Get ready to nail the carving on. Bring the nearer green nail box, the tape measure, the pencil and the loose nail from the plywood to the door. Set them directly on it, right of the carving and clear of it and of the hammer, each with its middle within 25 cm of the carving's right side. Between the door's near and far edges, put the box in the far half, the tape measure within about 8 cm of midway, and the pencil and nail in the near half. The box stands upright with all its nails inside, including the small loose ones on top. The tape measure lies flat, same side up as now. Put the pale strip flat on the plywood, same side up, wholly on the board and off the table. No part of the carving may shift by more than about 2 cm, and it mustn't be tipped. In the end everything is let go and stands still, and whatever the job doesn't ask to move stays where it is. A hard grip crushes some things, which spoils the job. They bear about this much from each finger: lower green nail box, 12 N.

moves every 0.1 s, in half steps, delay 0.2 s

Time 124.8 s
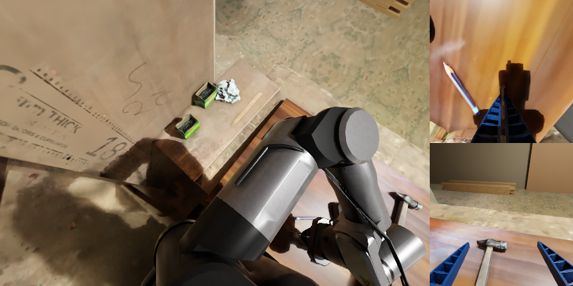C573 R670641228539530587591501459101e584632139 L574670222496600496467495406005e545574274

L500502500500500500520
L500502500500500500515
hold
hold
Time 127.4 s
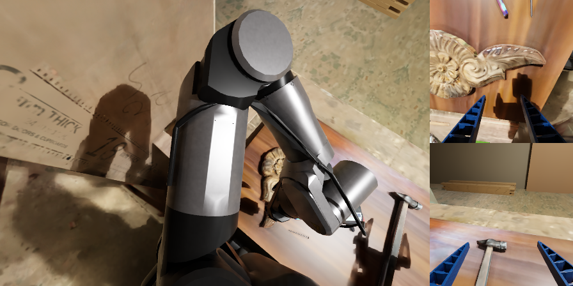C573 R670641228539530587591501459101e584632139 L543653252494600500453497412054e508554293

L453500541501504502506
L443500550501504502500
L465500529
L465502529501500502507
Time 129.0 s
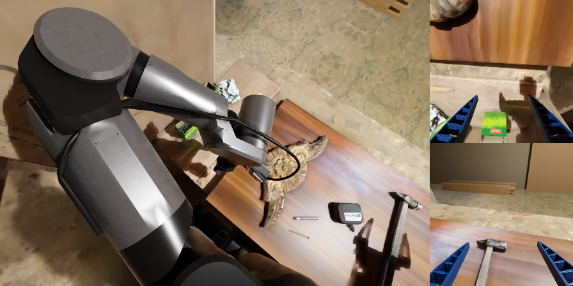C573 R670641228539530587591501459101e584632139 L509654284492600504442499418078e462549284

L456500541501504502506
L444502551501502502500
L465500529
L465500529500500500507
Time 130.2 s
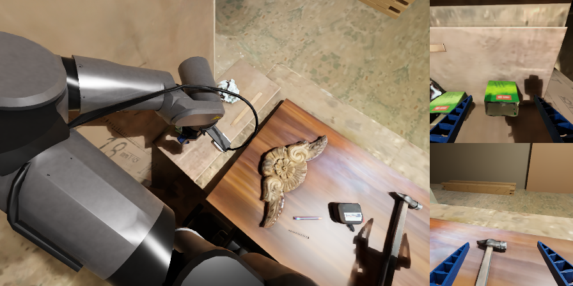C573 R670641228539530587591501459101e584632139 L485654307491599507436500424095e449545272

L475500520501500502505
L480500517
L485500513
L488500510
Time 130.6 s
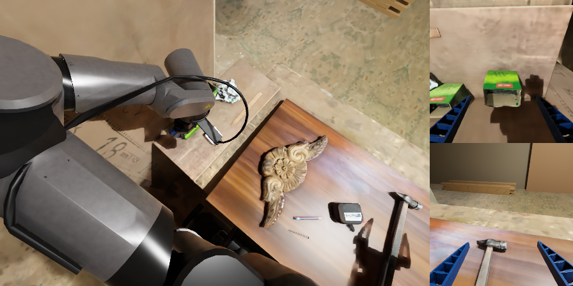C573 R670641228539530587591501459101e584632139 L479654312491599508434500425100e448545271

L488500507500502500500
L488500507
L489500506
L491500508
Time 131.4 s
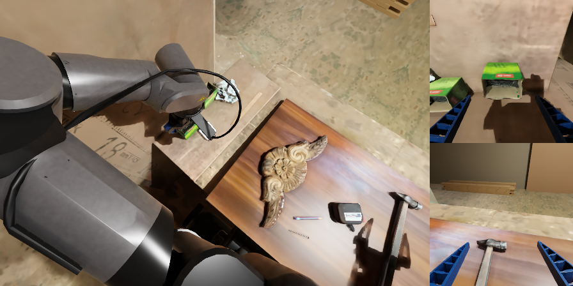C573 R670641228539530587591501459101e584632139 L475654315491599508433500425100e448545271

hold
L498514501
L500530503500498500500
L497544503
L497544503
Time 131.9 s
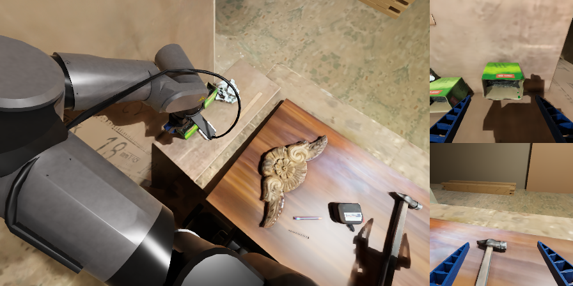C573 R670641228539530587591501459101e584632139 L475656316491599508434500425100e449546272

L496538501
L497522500
L497518500500500500495
L498520501500500500495
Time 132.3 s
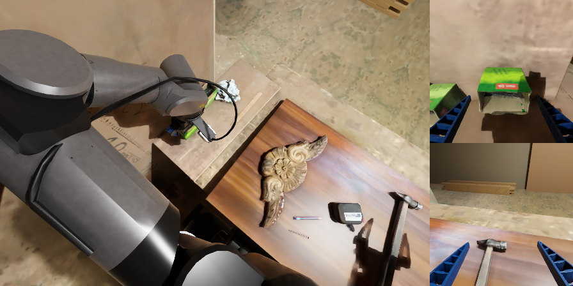C573 R670641228539530587591501459101e584632139 L475664316491599508434500425100e452548276

L497520500500500500494
L497516500
L497514500
L500514500
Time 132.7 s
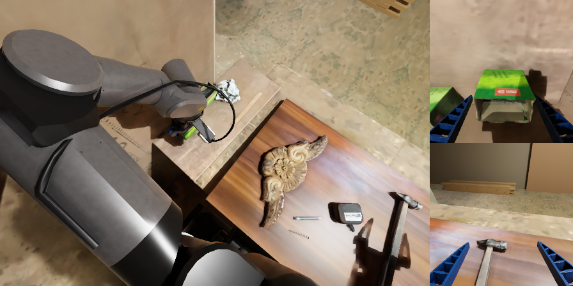C573 R670641228539530587591501459101e584632139 L475667317491599508434500425094e453549277

L500512500
L500512500e497514503
L498510501e494514499
L497506497498498501495
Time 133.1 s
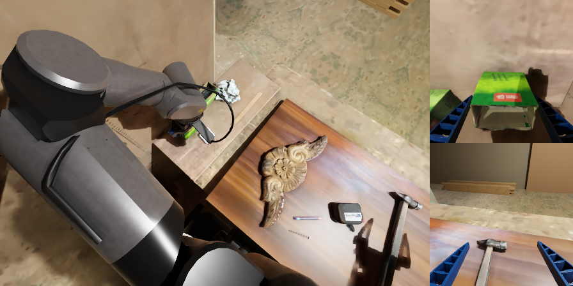C573 R670641228539530587591501459101e584632139 L475669317491599508434501425093e453550278

L497502497498498501495
L502500499500500500494
L502500499500500500494
L502500499500500500494
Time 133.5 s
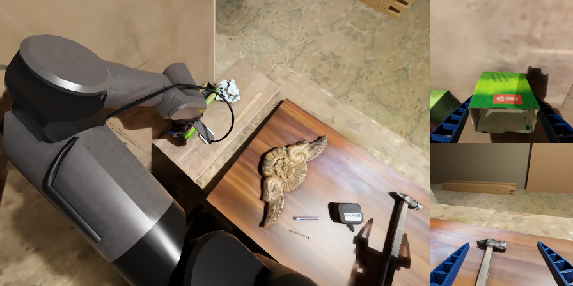C573 R670641228539530587591501459101e584632139 L474670317491599508434500425088e453552278

L502500499500500500494
L502500499500500500494
L500500500500500500494
L501500502500500500495
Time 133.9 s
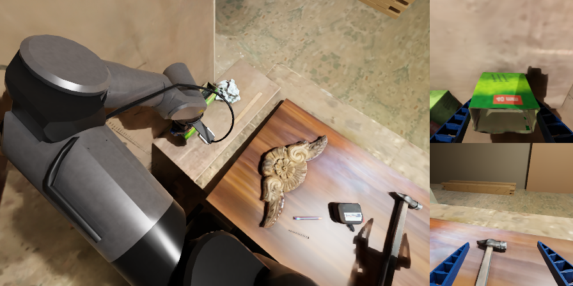C573 R670641228539530587591501459101e584632139 L474670317491599508435500424080e453552278

L501500502500500500495
hold
L500500500500500500507
hold
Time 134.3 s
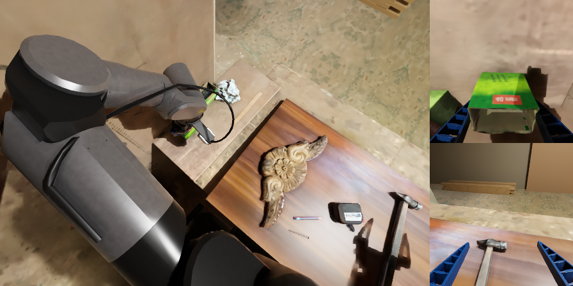C573 R670641228539530587591501459101e584632139 L474670317490599508435500424078e453552278

hold
hold
L500482500
L503464500
L510432500502506499500
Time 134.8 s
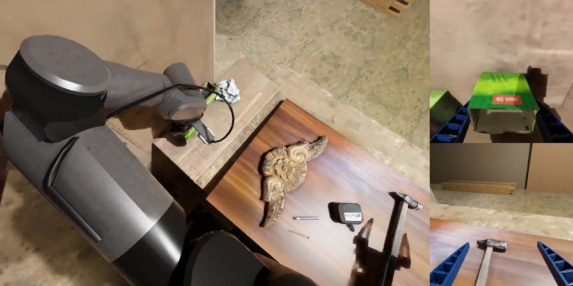C573 R670641228539530587591501459101e584632139 L474670317490599508435499424078e453551278

L517410496500512500500
L548414489500514500500
L579430479502518499500
L585460474500516497500
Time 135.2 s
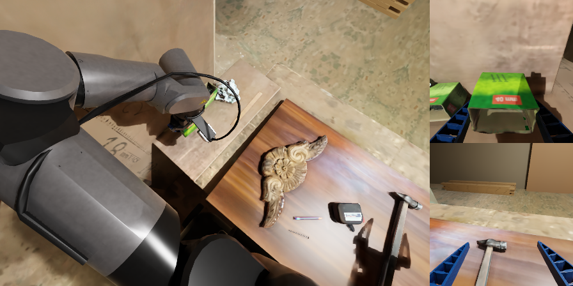C573 R670641228539530587591501459101e584632139 L477657315490599507431498428078e450546274

L573482479500510500500
L569494477500510500500
L548496486500508500500
L545498486500508500500
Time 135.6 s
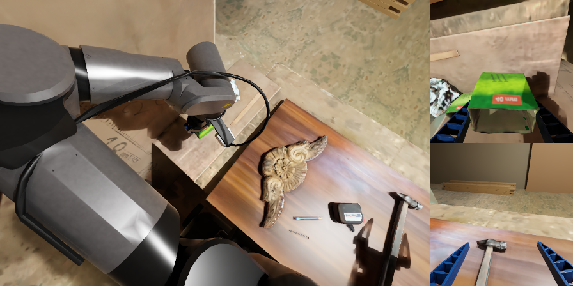C573 R670641228539530587591501459101e584632139 L493650310492599508425499434078e452546276

L557498481501508502500
L572498477500510500500
L548498486500508500500
L547498485500508500500
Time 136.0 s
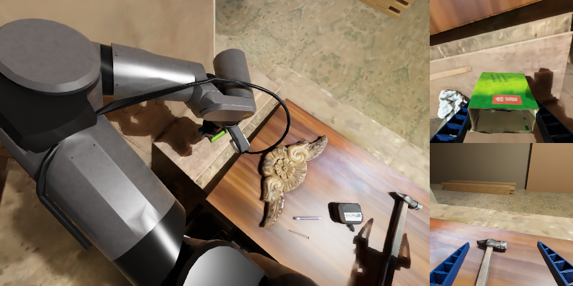C573 R670641228539530587591501459101e584632139 L504649307492599508421498439078e457549280

L556498480500508500500
L572498477500512500500
L548498486500508500500e531524521
L548498486500506500500e532524520
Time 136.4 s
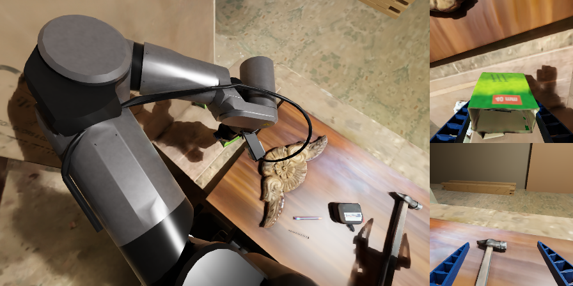C573 R670641228539530587591501459101e584632139 L515649302492599508418498443078e464552286

L554502481500506500500
L569500477500510500500
L547498487500508500500
L549498488500508500500
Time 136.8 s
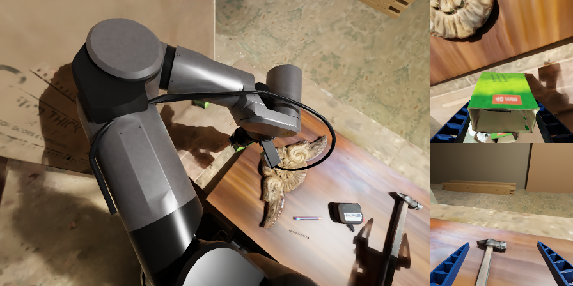C573 R670641228539530587591501459101e584632139 L526650298492599508415497448078e473557290

L558498483501508502500
L572496477500510500500e571498514
L547496487500506500500e549486506
L545498489502506499500
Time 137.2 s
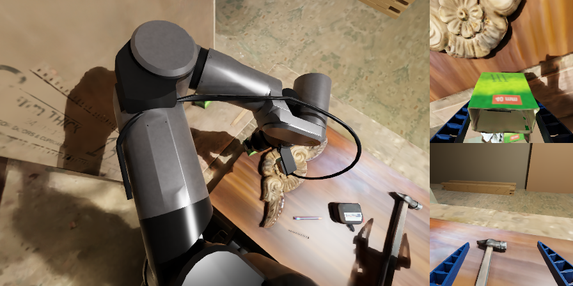C573 R670641228539530587591501459101e584632139 L538650295492599508412497453078e483560293

L556500483500508500500
L569498477500510500500
L547496487
L545498486500506500500e553482495
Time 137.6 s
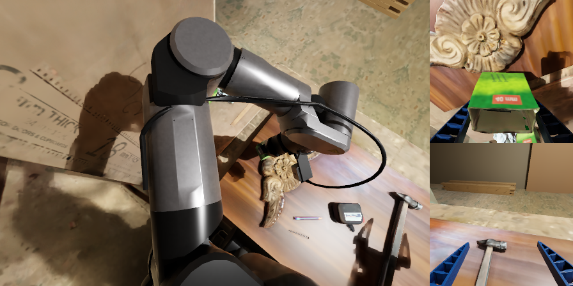C573 R670641228539530587591501459101e584632139 L549650291493599508409497458078e495559294

L556498483501508502500e568478491
L570496481501510502500
L547498487
L545498486500506500500
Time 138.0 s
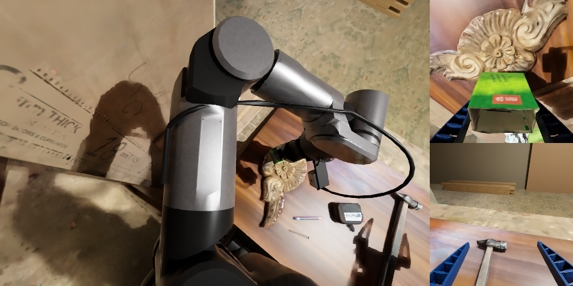C573 R670641228539530587591501459101e584632139 L560649287493599508407497463078e507558293

L557498481500508500500e560488482
L572498477500510500500e572484474
L545496492503506500500
L545498489502506499500
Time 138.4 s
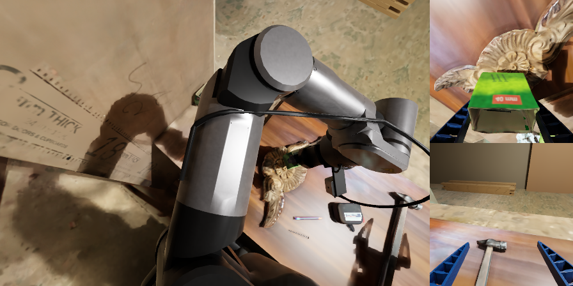C573 R670641228539530587591501459101e584632139 L572650283493600507405496468078e518558291

L556500483500508500500
L571498476498510501500e566498464
L547496485e547488472
L546498490503504500500
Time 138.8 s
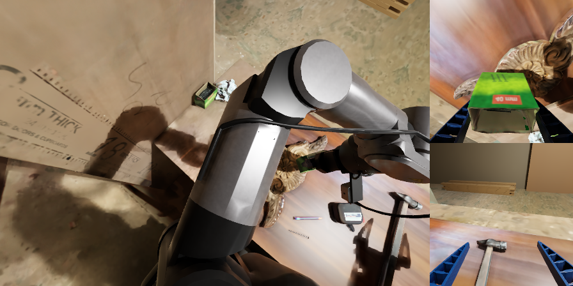C573 R670641228539530587591501459101e584632139 L583650279494600507404496473078e529558286

L555502485503506500500
L569502477500508500500
L547500485
L541516487500502500500
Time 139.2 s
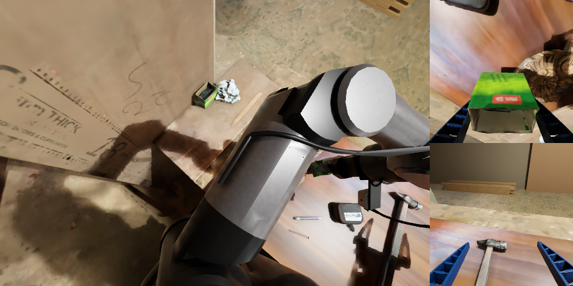C573 R670641228539530587591501459101e584632139 L594650276494599508403496478078e539559279

L544530487500504500500e542518457
L544534484e544520453
L533522496
Re500500500 L516510500e513518484
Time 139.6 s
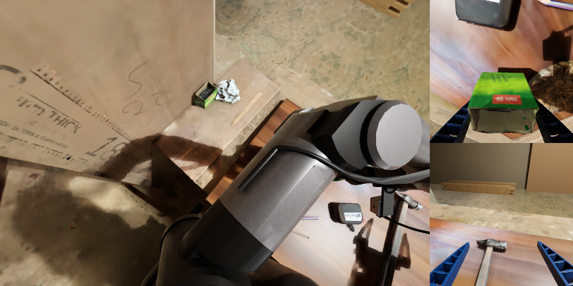C573 R670641228539530587591501459101e584632139 L604654272494600507402496481078e548563272

L503518500
Re500500500 L500514500e502516499
L502518499
Re500500500 L501510502e502512499
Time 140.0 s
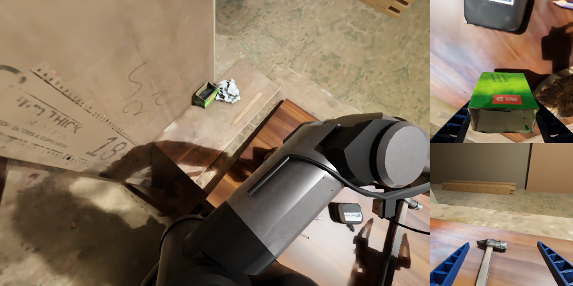C573 R670641228539530587591501459101e584632139 L607657271494600508402496481078e551566267

L501514502
Re500500500 L500508503e500512500
L500512500
Re500500500 L500508500e500510500
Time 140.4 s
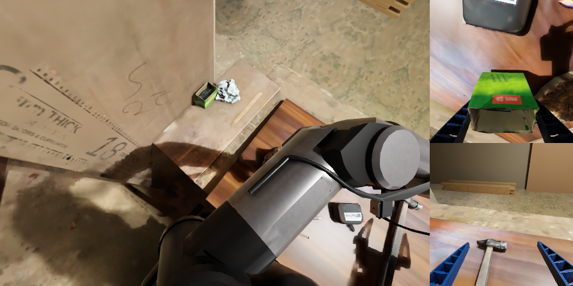C573 R670641228539530587591501459101e584632139 L608660271494600508402496481078e552569267

L500510500
Re500500500 L500504503e500510500
L500506503
Re500500500 L498504501e500508500
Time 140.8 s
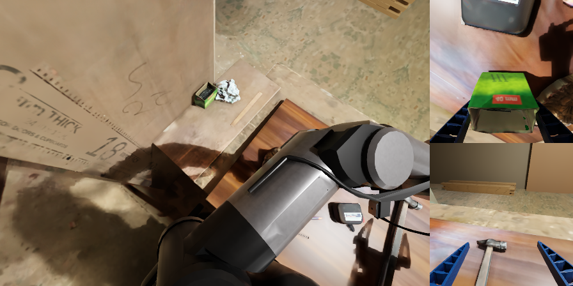C573 R670641228539530587591501459101e584632139 L608662271494600508402496481078e552571266

L498508501
Re500500500 L498506501e500510500
L500508500
Re500500500 L500504500e500508497
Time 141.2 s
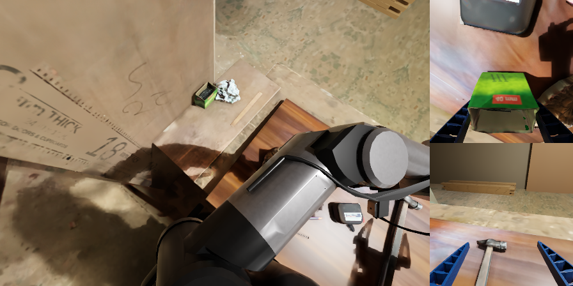C573 R670641228539530587591501459101e584632139 L608663271494600508402496481078e552573266

L500506500
Re500500500 L500504503e499508498
L498506501
L498504501
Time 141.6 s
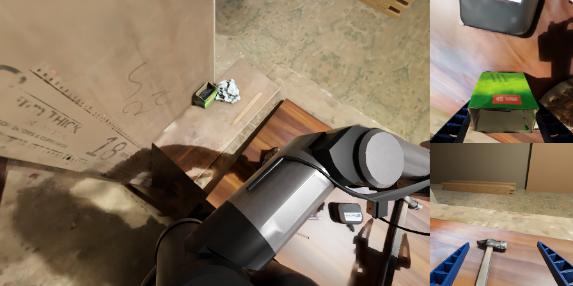C573 R670641228539530587591501459101e584632139 L609664271494600508402496481078e552574266

hold
hold
hold
hold
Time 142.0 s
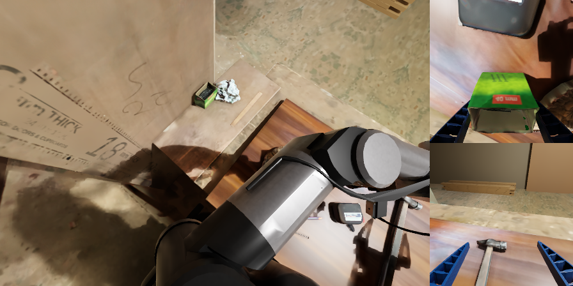C573 R670641228539530587591501459101e584632139 L608664271494600508402496481078e552575266

L500504503
Re500500500 L500504503e500504500
L500506500
L499504498500502500523
L500502500500502500523
L500500500500500500514
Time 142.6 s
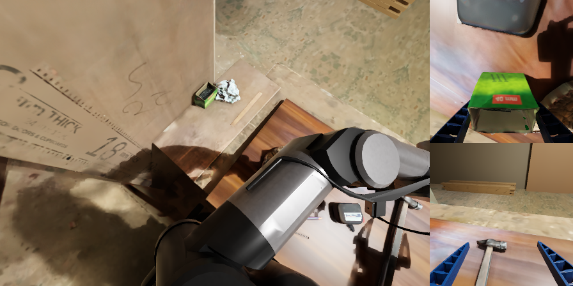C573 R670641228539530587591501459101e584632139 L608665271494600508402496481082e552576265

hold
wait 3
L500484500
L500468500
L501438502
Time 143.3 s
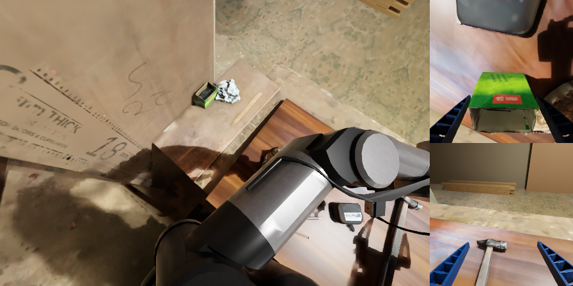C573 R670641228539530587591501459101e584632139 L608665271494600508402496481100e552575266

L498418501e496434511
L494406502e490418513
L485404507
L484422506
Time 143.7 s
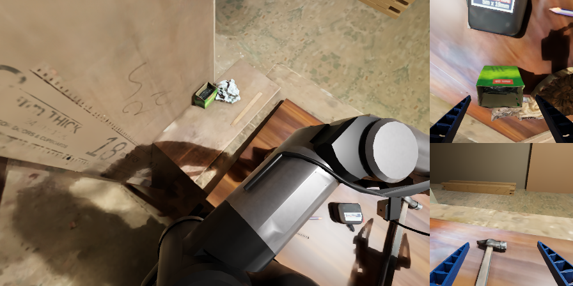C573 R670641228539530587591501459101e584632139 L608652270494600507402495481100e551567268

L487442500
L493470498e493464498
L498488501e501478494
L499498506
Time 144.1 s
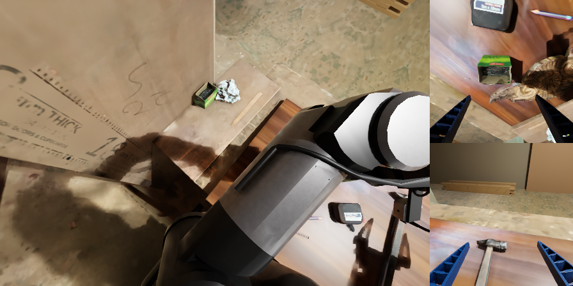C573 R670641228539530587591501459101e584632139 L605639270494600507402496481100e547556271

hold
hold
hold
hold
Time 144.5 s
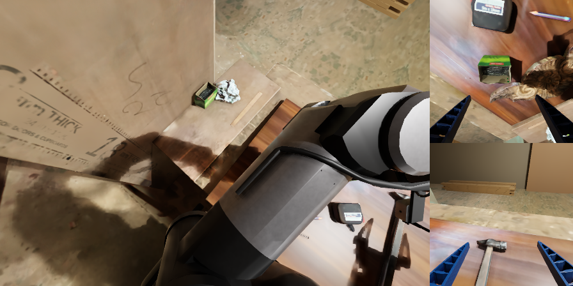C573 R670641228539530587591501459101e584632139 L605638270494600508402496481100e547554270

hold
hold
hold
hold
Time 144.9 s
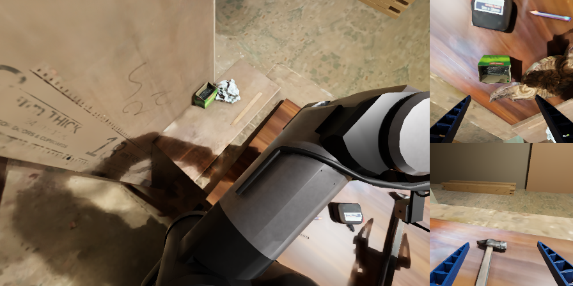C573 R670641228539530587591501459101e584632139 L605638270494600508402496481100e547554270

hold
hold
hold
hold
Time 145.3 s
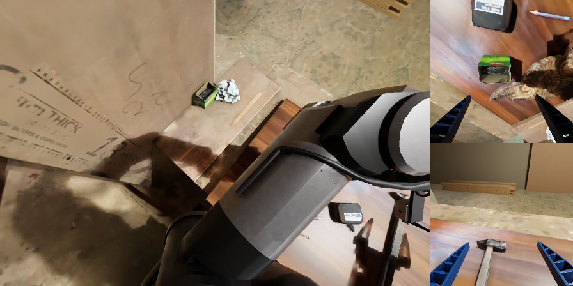C573 R670641228539530587591501459101e584632139 L605638270494600508402496481100e547554270

done
